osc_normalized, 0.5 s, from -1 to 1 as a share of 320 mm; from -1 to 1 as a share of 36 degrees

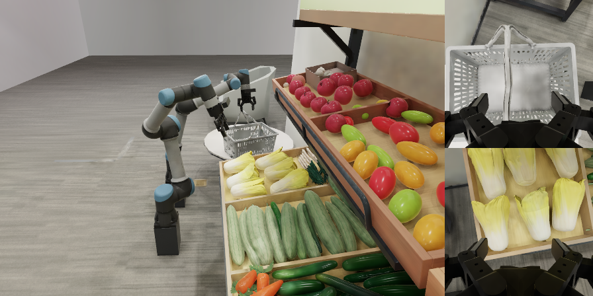R 373 -374 512, 41 -7 -91, -18 -98 0, 85. L 575 379 372, 10 -29 -95, -94 -34 0, 85. Camera 304 -1731 1091, 3 90 -44, 100 -4 0

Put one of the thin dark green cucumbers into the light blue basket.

[0.045, -0.082, -0.013, 0.042, 0.031, -0.189, -1.00, -0.001, 0.000, -0.001, 0.000, 0.000, 0.000, -1.00]
